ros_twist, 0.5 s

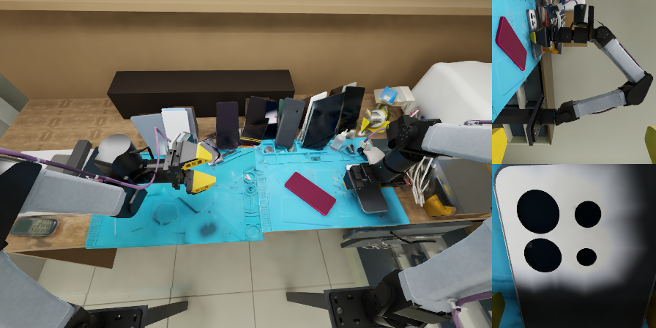R 305 -407 12, 4 3 -100, 1 -100 -3, 92. L 299 57 155, -1 -100 0, 2 0 100, 92. Camera 55 2 565, 53 -7 -85, -7 -100 4

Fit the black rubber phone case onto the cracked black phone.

right_twist: {linear: {x: -0.003, y: -0.001, z: 0.000}, angular: {x: 0.00, y: -0.01, z: 0.00}}
right_gripper: {position: 0.093}
left_twist: {linear: {x: 0.000, y: 0.000, z: 0.000}, angular: {x: 0.00, y: 0.00, z: 0.00}}
left_gripper: {position: 0.093}
